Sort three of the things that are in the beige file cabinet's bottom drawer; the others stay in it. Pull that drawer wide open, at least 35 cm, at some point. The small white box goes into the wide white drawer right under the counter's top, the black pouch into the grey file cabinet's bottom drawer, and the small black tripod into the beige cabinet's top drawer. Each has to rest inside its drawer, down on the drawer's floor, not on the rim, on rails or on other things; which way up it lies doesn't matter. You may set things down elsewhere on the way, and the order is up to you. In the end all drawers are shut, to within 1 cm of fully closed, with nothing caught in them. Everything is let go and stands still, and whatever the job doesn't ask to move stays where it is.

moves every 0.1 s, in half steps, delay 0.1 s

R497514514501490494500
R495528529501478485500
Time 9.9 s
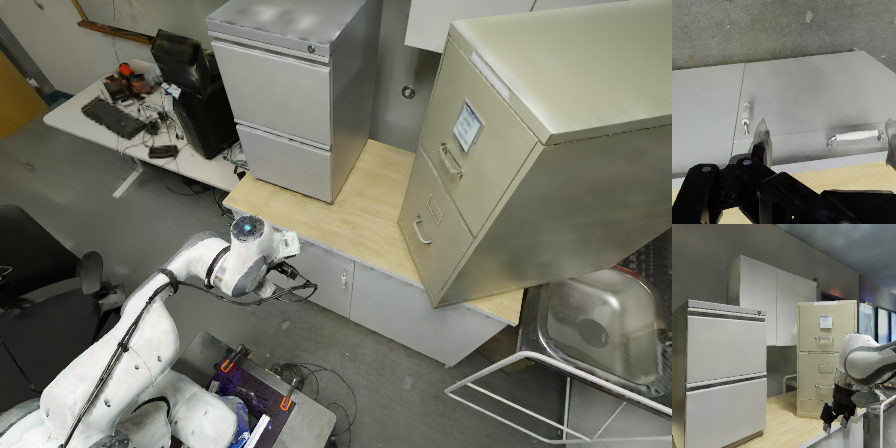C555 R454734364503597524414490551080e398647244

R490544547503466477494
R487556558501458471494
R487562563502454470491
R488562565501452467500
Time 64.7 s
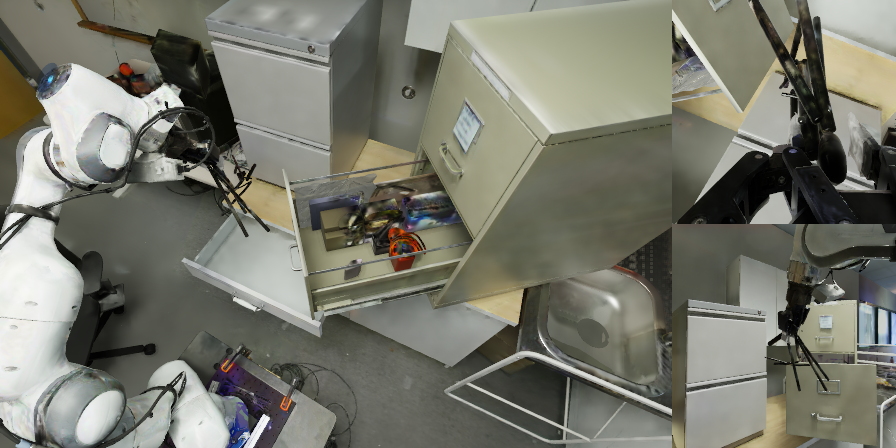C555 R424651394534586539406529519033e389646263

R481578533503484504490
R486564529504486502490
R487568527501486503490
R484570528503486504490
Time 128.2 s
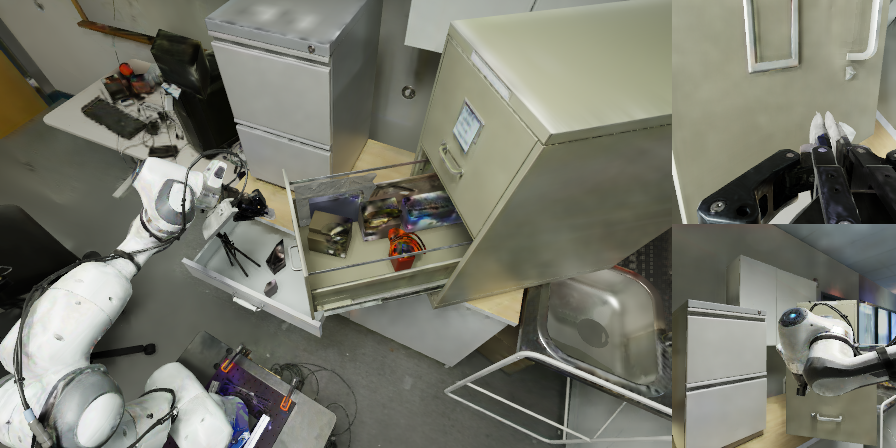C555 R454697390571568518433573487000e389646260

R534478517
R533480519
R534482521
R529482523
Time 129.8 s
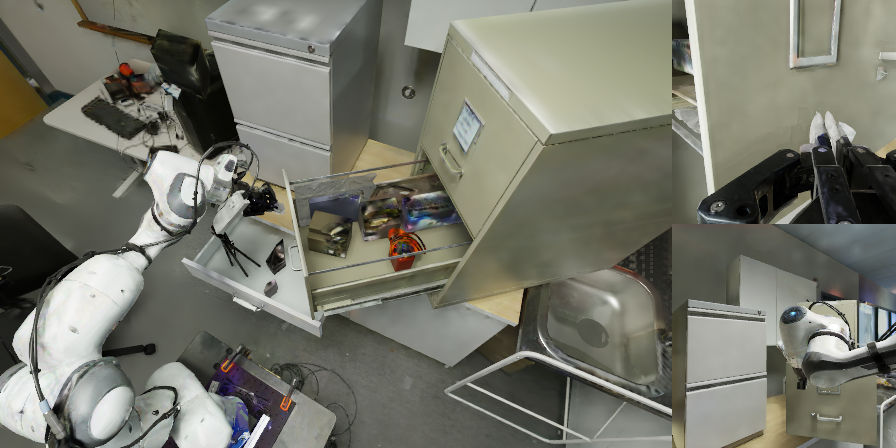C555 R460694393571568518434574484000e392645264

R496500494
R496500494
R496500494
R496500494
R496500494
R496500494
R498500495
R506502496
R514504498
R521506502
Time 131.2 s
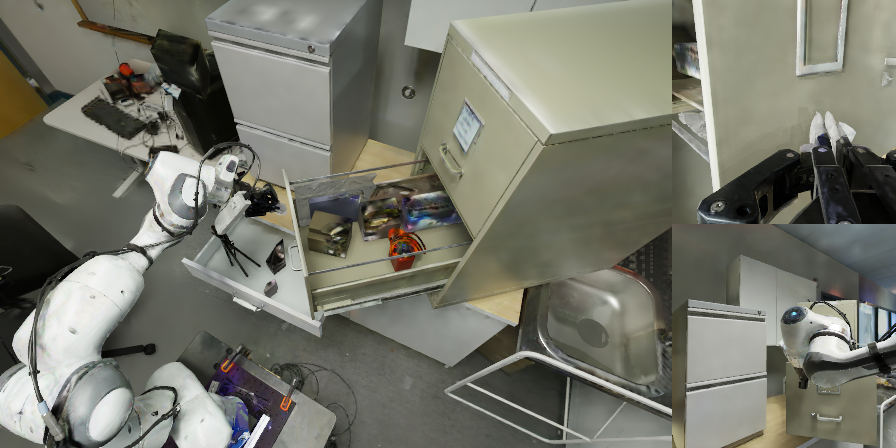C555 R463693392572567518435574485000e392645264

R586508529
R610508534
R633508539
R636508540
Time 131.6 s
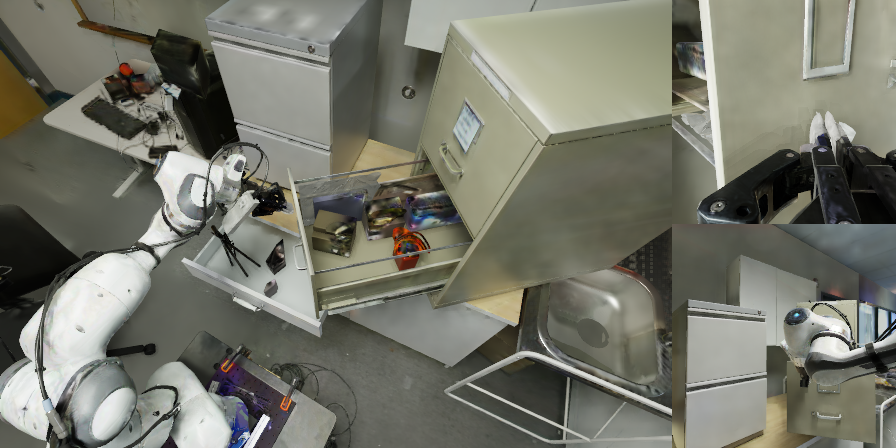C555 R468693393572567519435575484000e394645265

R642508543
R642508543
R636508540
R634508541
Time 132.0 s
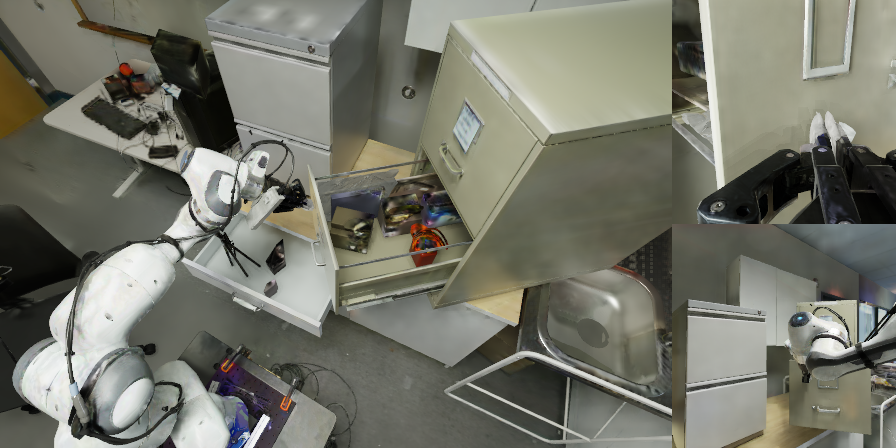C555 R483693396572567519435575484000e400644271

R634508541
R632508540
R634508541
R638508541
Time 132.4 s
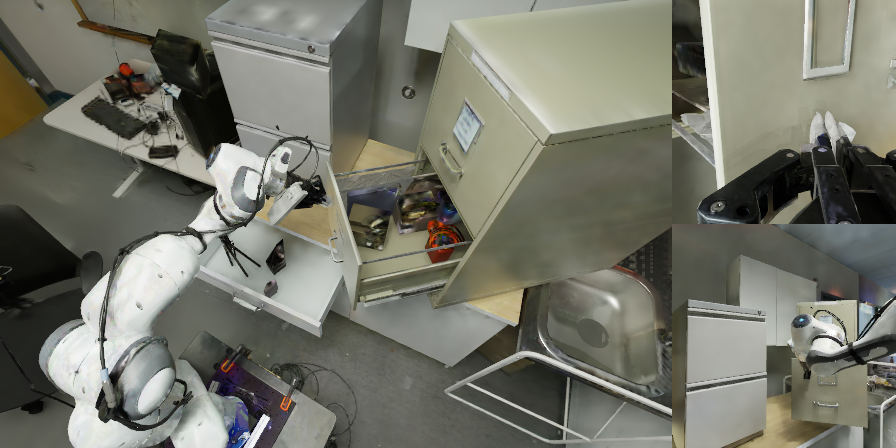C555 R496693400572567518435574484000e407643277

R636508540
R640508542
R642508543
R640508542
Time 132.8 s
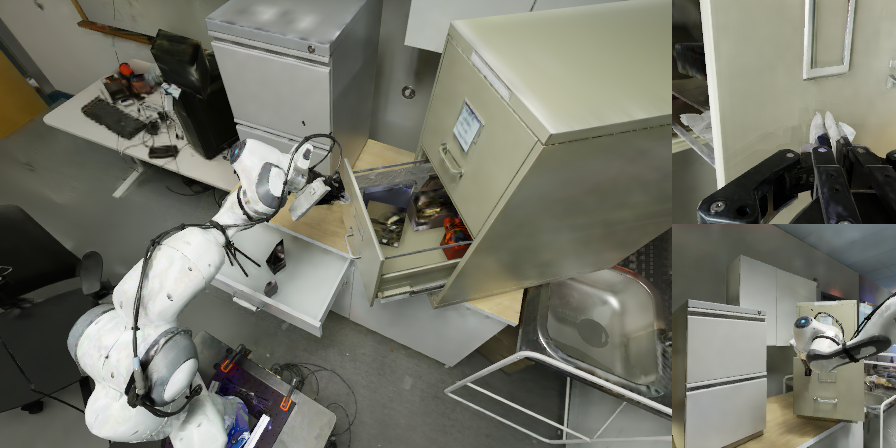C555 R510693403572567518435574484000e415644282

R642510543
R643510544
R640510542
R642510543
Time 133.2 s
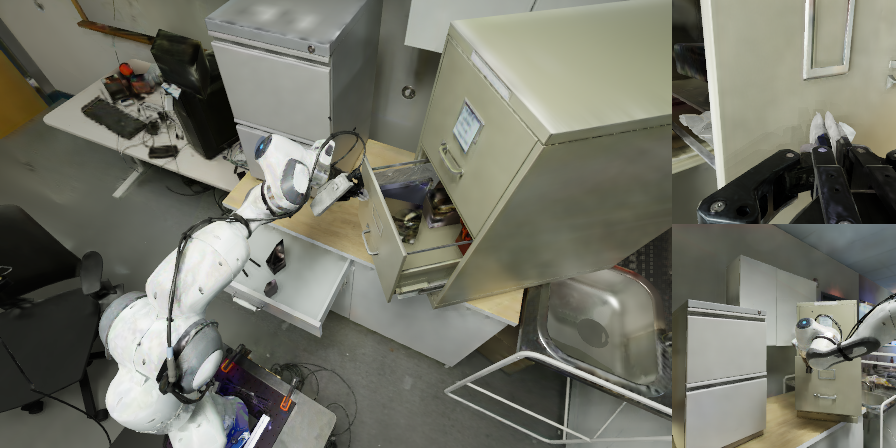C555 R523693406572568517434574484000e424647288

R643510544
R637510543
R640510542
R640510542
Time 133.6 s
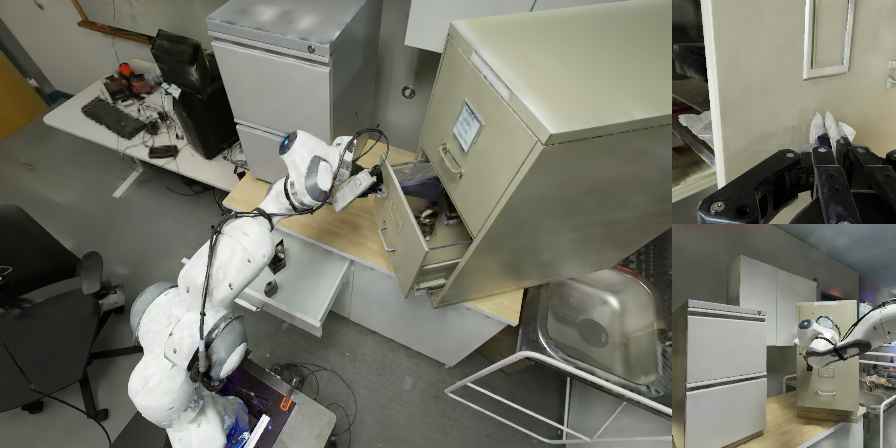C555 R537693409571568517434573484000e433651293

R614510536
R601510534
R591510532
R578512527
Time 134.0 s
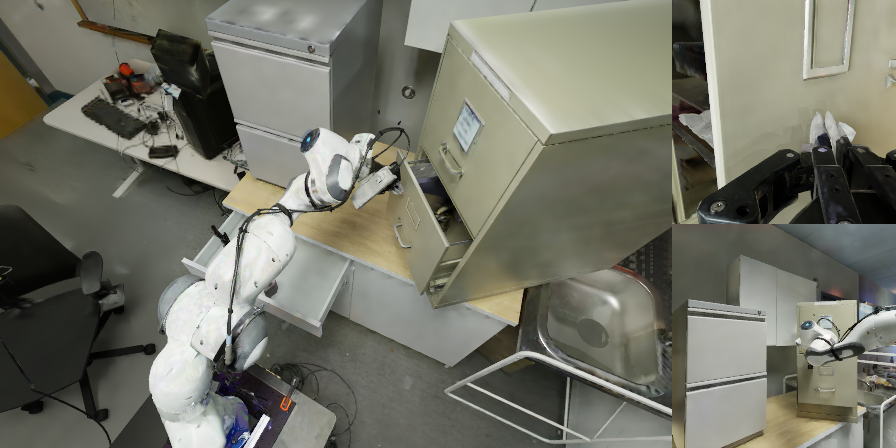C555 R549693412571568518434574484000e441655298

R571512524
R565512523
R563512522
R561512521
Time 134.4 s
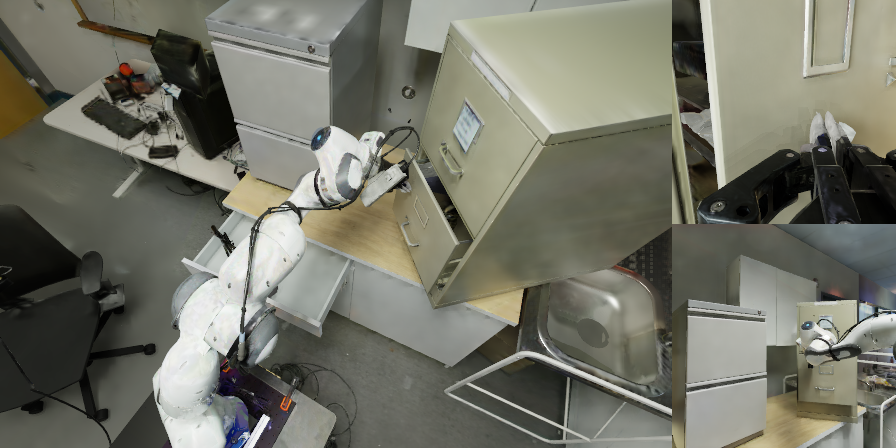C555 R555693414571568518434573484000e445659301

R561512521
R553512519
R551512518
R549512518
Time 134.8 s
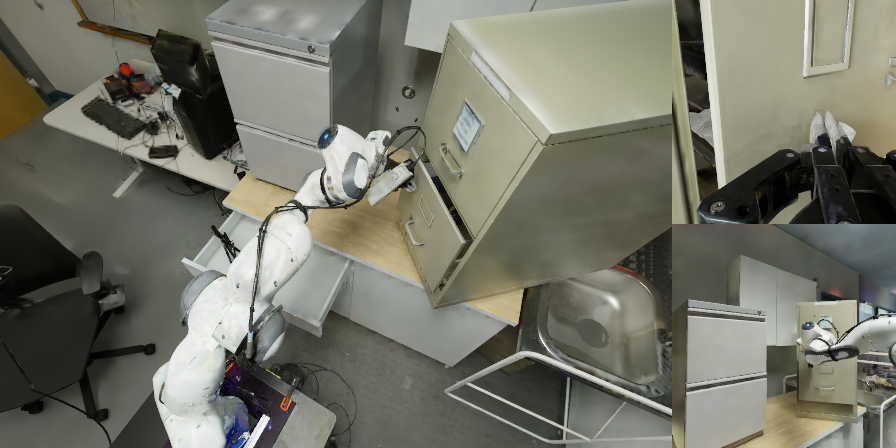C555 R558693415571568518434573484000e448661303

R546512516
R548512517
R548512517
R548512517
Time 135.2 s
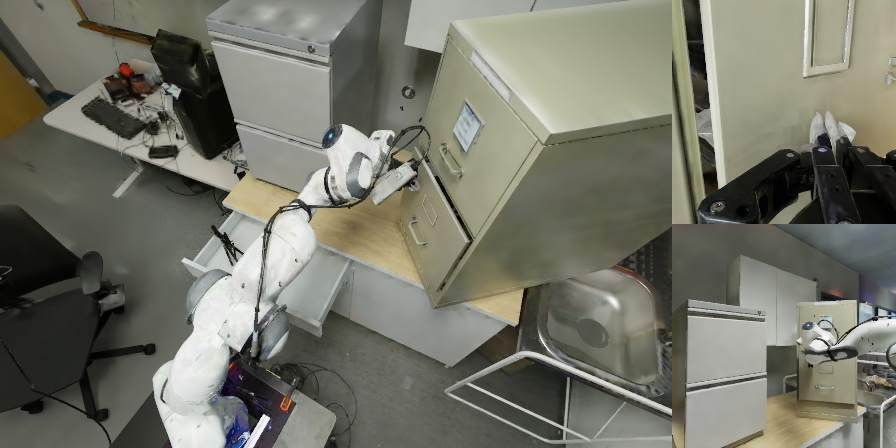C555 R561693415571568519434573484000e449663304

R541512516
R537512516
R531512513
R530512512
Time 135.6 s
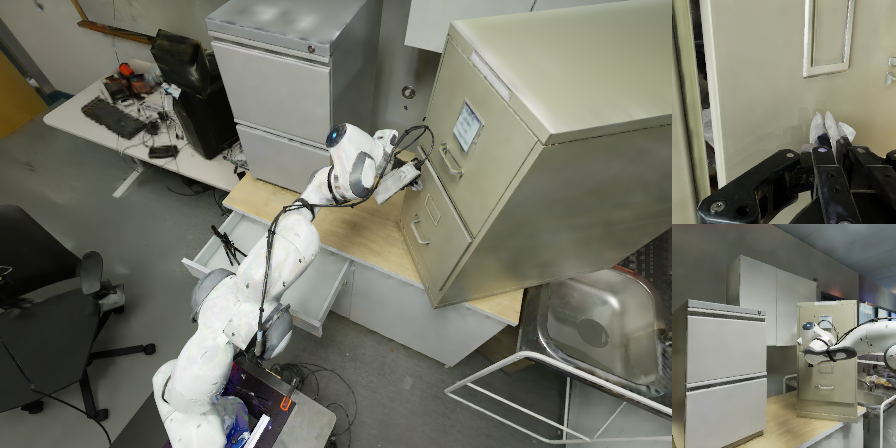C555 R563693416571568519434573484000e451664305

R528512511
R528512511
R526512511
R522510509
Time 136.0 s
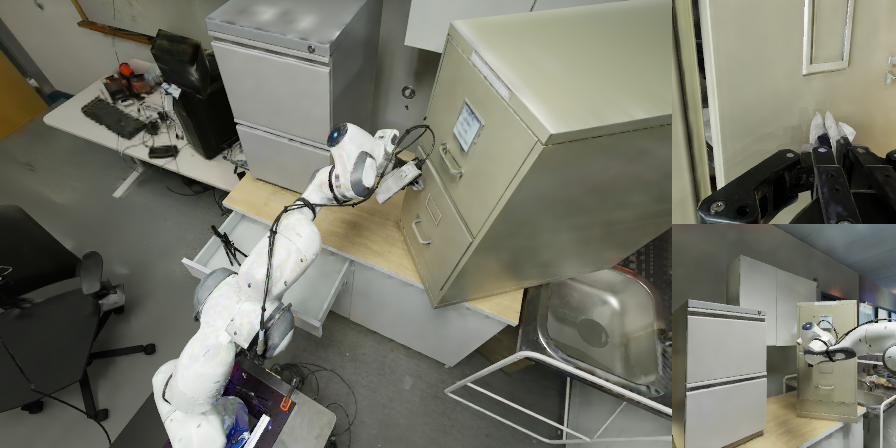C555 R564694417571568518434573484000e451665306

R518506504
R514502498
R500500500500500500500
R500500500
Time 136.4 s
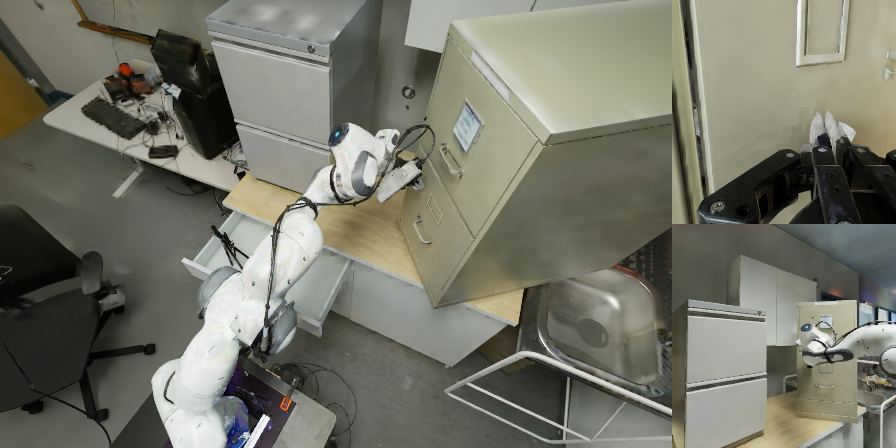C555 R564695418571568518434573484000e452667308

hold
hold
hold
R502496496
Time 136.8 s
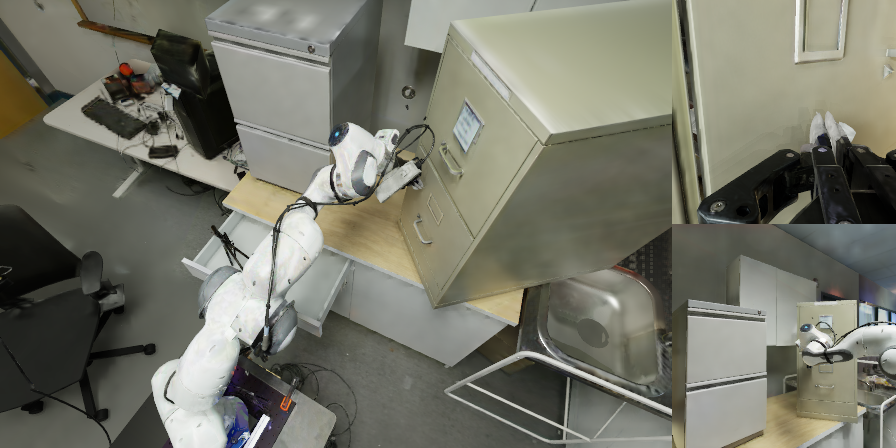C555 R564696419571568518434573483000e452668309

R500496496
R476474490
R452452485
R427446500503498495514
R401446511504496493500
R389456517504496491500
R382474522507494490496
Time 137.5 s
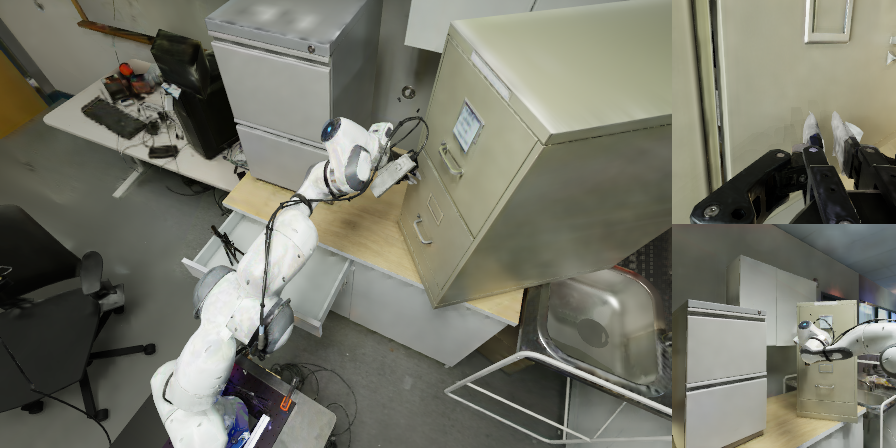C555 R559690422572566520436575483012e450666308

R384488523509494487495
R386496524510494485500
R408502506507498490500
R407502503509496491506
